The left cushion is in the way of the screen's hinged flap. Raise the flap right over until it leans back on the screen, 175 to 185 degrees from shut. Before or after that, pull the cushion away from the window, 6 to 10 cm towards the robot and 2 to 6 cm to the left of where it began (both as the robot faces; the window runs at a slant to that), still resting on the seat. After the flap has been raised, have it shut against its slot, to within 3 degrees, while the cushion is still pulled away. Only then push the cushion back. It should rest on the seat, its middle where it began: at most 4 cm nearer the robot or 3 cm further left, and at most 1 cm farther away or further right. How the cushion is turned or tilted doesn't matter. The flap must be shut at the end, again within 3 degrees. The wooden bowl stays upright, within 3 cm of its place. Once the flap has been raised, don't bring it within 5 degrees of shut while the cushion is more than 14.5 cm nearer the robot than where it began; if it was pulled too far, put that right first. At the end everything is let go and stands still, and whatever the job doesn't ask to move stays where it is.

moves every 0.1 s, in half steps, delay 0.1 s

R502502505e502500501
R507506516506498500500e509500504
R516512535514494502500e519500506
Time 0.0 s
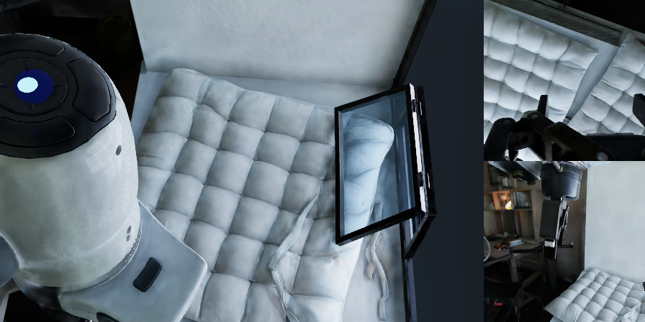C561 R466638286488599494474503596088e359549264

R529520557525490502500e533500509
R543526576534486501500e546502514
R558528591541484500500e560504518
R574530599547482495500e573506521
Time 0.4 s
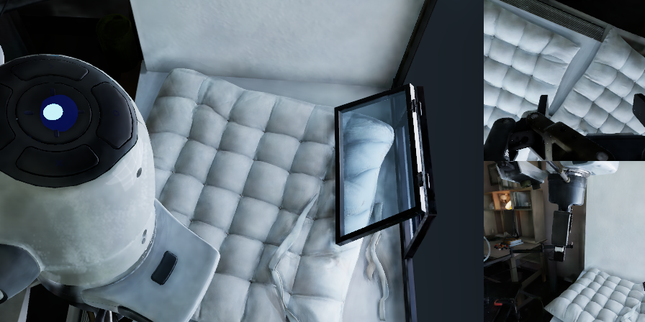C561 R468641294487599505470491595088e362549265

R589530605551484493500e583510523
R602530604554486490500e591514526
R614530602555488486500e596520528
R625532596554492479500e600524530
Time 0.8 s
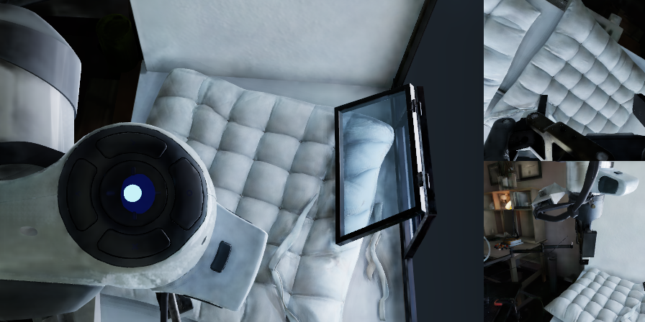C561 R478646310489595531462468587088e372550268

R634534585551496475500e602530531
R639538572548500472500e602534531
R644540559543504470500e600540530
R645546546537508468500e598544529
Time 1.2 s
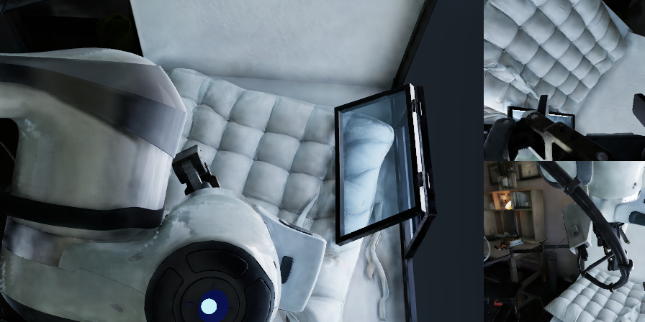C561 R498653324501582558456448574088e386554272

R643550530531512465500e594548530
R637554515524514467500e588550527
R627558500518516466500e581550524
R618558492513518469500e573550523
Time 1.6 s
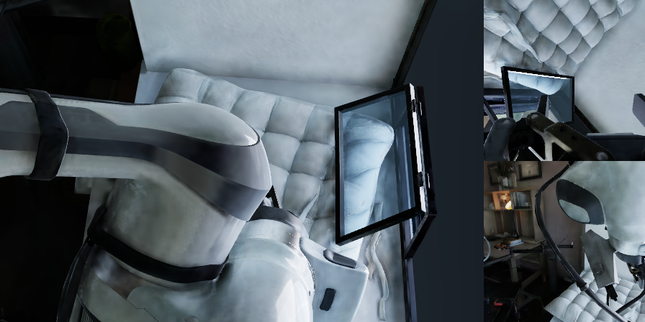C561 R515661327518571568453445569088e398560276

R606556485509518473500e565546520
R592550481505516476500e557544519
R577542480504514480500e548538515
R563532483500512483500e536532512
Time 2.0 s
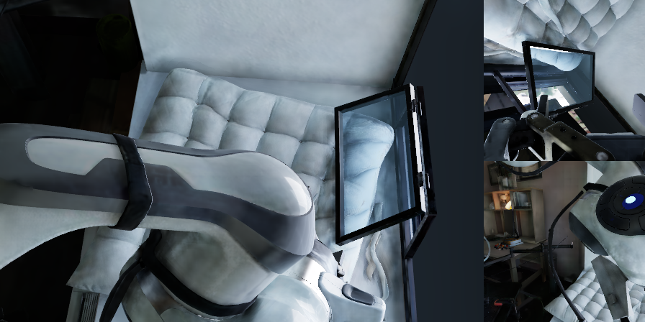C561 R526669325530565569454446571088e406565278

R548520487499508487500e527522509
R535508493499506491500e517514507
R527498498500504494500
R520494498500502494500
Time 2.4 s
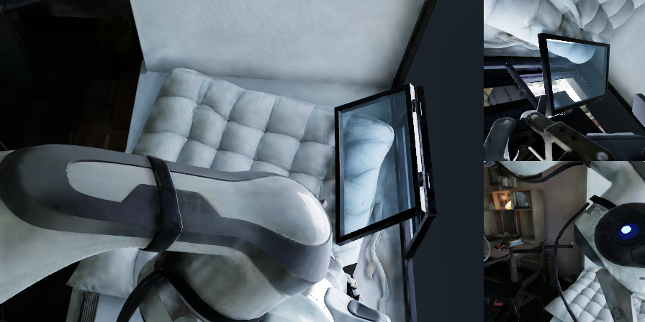C561 R531674323536564568455448572088e409568279

R519494497500502494500
R519496497499502493500
R516496498
R513498499
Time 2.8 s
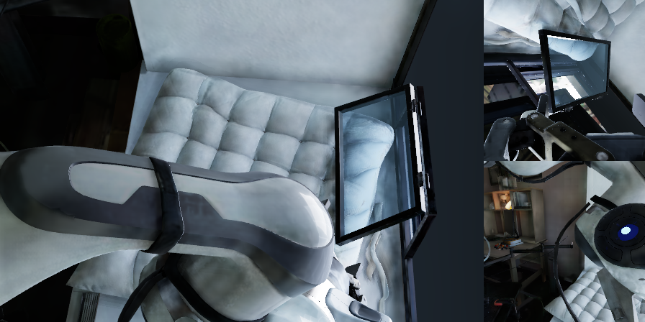C561 R532673323537563568454449573088e409568279

R508500501
R506500502
hold
hold
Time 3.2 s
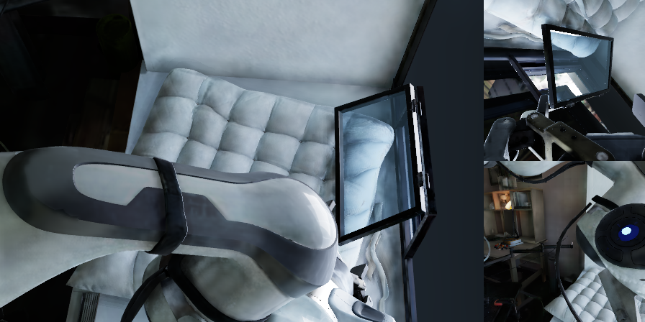C561 R533673323538563568454450573088e410569280

hold
hold
hold
hold
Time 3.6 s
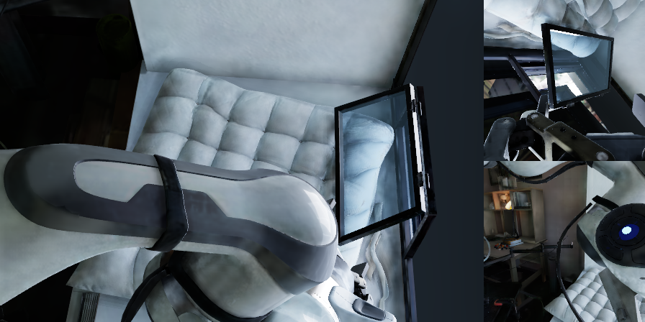C561 R533673323539563568454450573088e410570280

hold
R507526509
R515552521
R525574529
R531590536
R536594538
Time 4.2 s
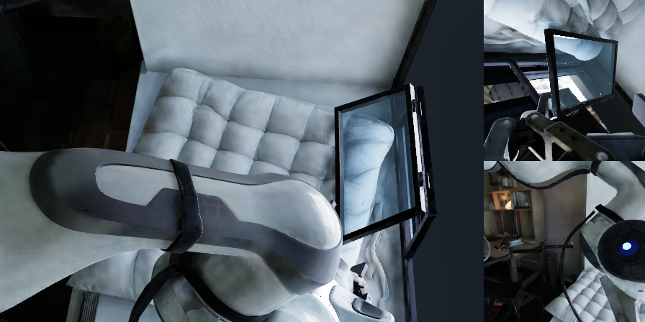C561 R534679326538563568454450573088e413572282

R538590539
R540588540
R542586539
R542582539
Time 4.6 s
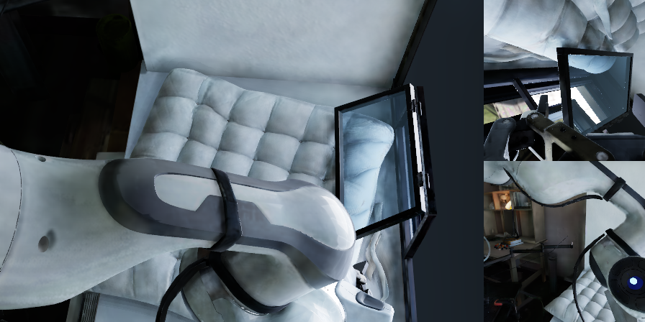C561 R538695332538564567454450573088e421583286

R542576552
R540568562
R533544552
R527524556
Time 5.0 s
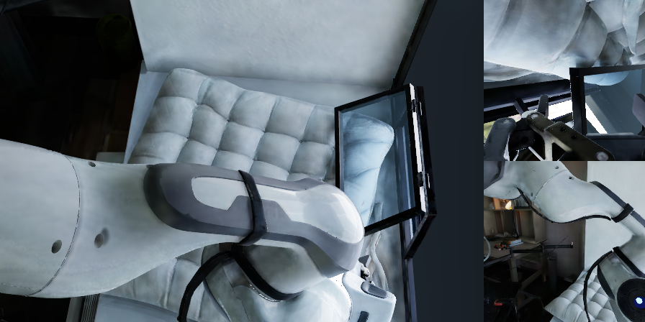C561 R542705338538564567454450573088e426592289

R523506561
R500486548505510504500
R478472532510516513500
R455452516515524521500
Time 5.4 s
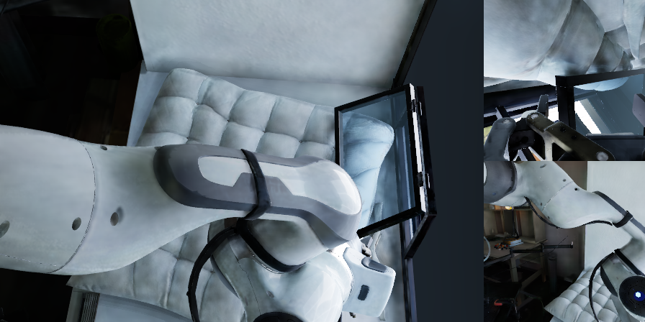C561 R543707347539563567455450574088e427595292

R433432505517530526500
R421408498521534532500
R414392499522536535500
R425378500522536537500
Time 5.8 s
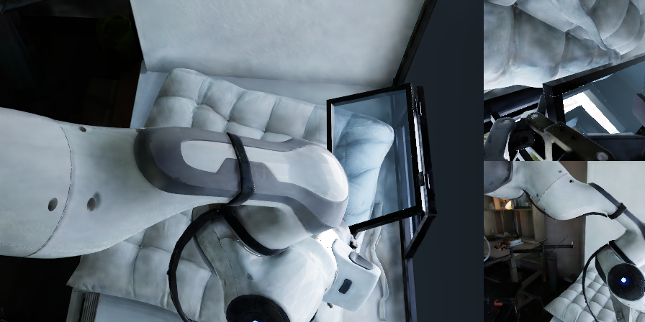C561 R539698347542562566474439575088e422588292

R436374498522538537500
R451372497521534534500
R462374498518530531500
R475376498510522519500
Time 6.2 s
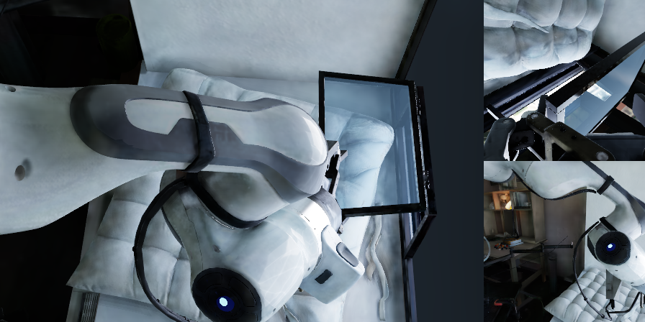C561 R536680347546562564497429571088e414576290

R487380501500516511500
R504386502496512505500
R519392501493510501500
R543406500492510499500
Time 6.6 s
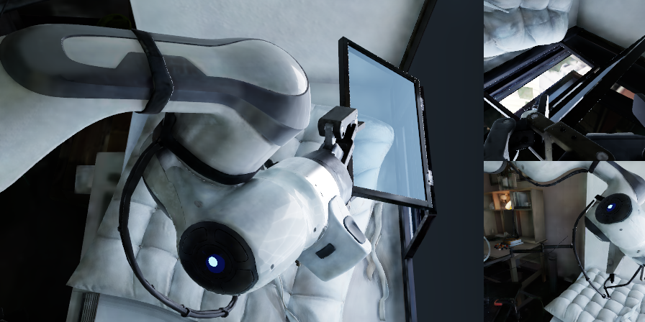C561 R539663347550563560504430571088e409571290

R568418504491510496500
R584440506489510495500
R589462508489510495500
R585484509489510495500
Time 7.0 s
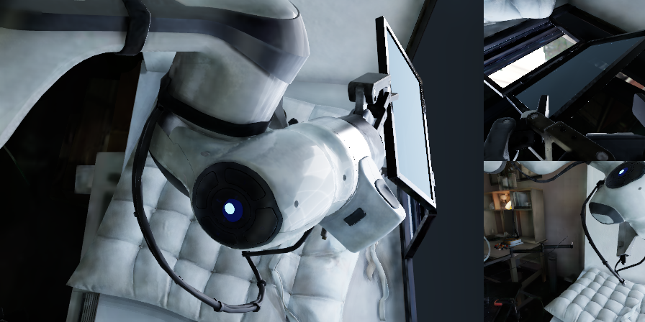C561 R547651348554563555504432574088e408571291

R580498511491508496500
R572506510493508497500
R564506507493506497500
R550504503494506498500
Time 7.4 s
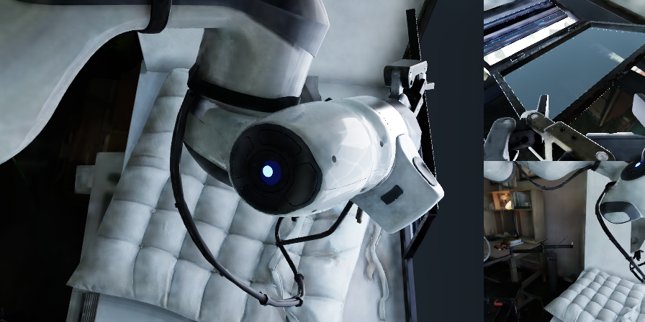C561 R558649349558564550504436577088e412577296

R542504502496504498500
R536504502
R532504500497504501500
R531506498496504500500
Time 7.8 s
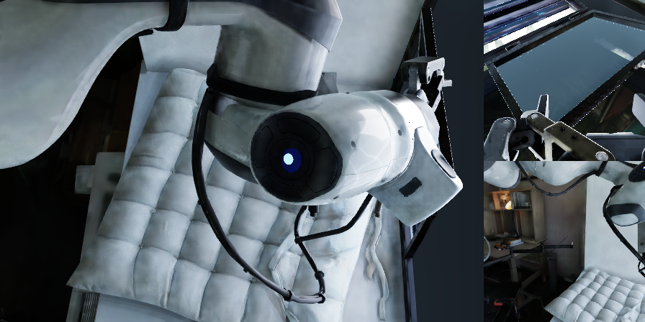C561 R562649350559564549504437578088e415581298

R529506499496504500500
R529508499
R524506499
R519506497
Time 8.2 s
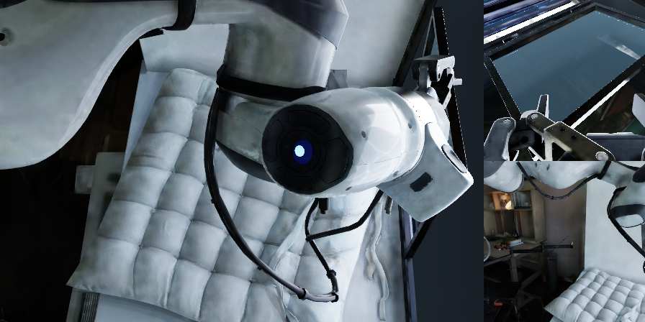C561 R565650351561564548504438578088e417584299

R515506495
R509504495
R507504494
R505504493
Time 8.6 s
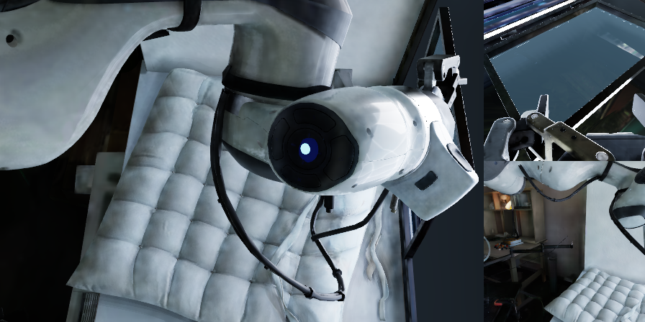C561 R566650351561564547504438578088e418585299

R505504493
R504504495
R503504497
R501504498
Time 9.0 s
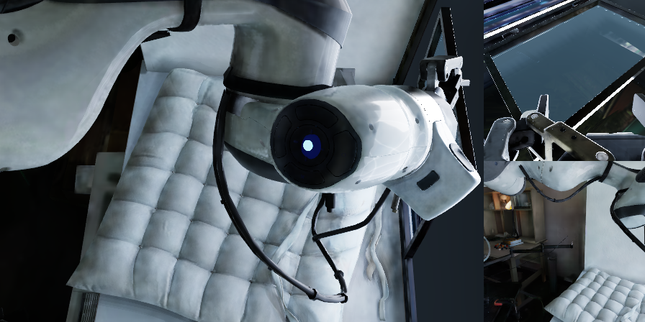C561 R567650350561564546505439579088e418585299

hold
hold
hold
hold
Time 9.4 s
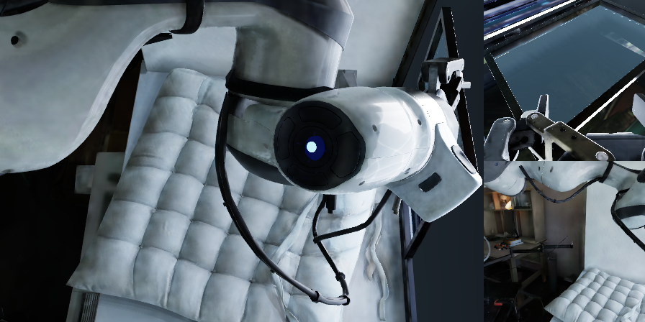C561 R567651350561565546506439579088e418586299

hold
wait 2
R474518505495500502500
R452538506488500502500
R430556508483500504500
